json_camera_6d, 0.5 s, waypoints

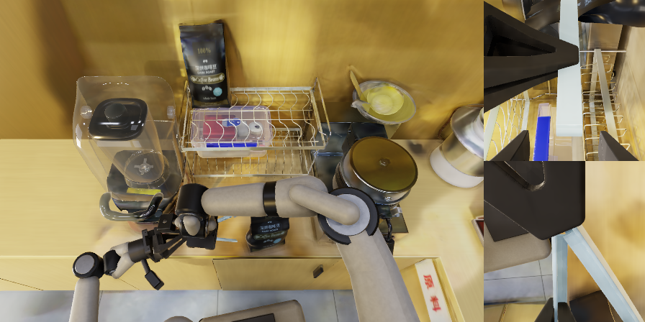R -96 208 767, -1 54 84, 9 -84 54, 1. L -163 205 771, 94 -28 18, -1 53 85, 36. Base. Camera 916, 1 -54 -84
{"right": {"position": [-0.096, 0.208, 0.767], "rotation": [-0.996, -0.082, 0.042, 0.092, -0.837, 0.539], "gripper": 0.001}, "left": {"position": [-0.163, 0.205, 0.771], "rotation": [0.331, 0.800, -0.500, -0.007, 0.532, 0.847], "gripper": 0.036}, "base": [0.000, 0.000, 0.000]}

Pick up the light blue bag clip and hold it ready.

{"right": {"position": [-0.096, 0.208, 0.767], "rotation": [-0.996, -0.082, 0.042, 0.091, -0.837, 0.539], "gripper": 0.000}, "left": {"position": [-0.157, 0.203, 0.772], "rotation": [0.329, 0.799, -0.503, -0.004, 0.534, 0.845], "gripper": 0.036}, "base": [0.000, 0.000, 0.000]}
